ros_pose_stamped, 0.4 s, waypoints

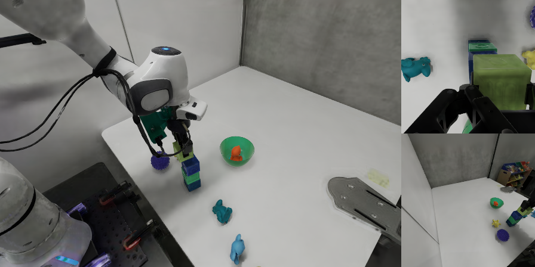R 425 0 225, 0 1 -100, 25 97 1, 48. Camera 180 -409 733, 46 57 -68, 75 -66 -5
pose: {position: {x: 0.4250, y: -0.0004, z: 0.2250}, orientation: {x: 0.124, y: 0.992, z: 0.005, w: 0.002}}
gripper: {position: 0.0481}

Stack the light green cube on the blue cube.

pose: {position: {x: 0.4411, y: -0.0094, z: 0.2110}, orientation: {x: 0.125, y: 0.992, z: 0.000, w: 0.001}}
gripper: {position: 0.0075}
